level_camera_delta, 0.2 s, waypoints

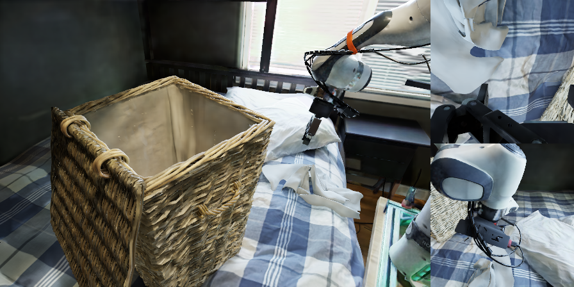R 347 489 807, -34 91 -24, -31 -35 -88, 85. Camera 734, 0 52 85, 100 -1 0

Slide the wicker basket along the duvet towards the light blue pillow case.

R440400450511513488501
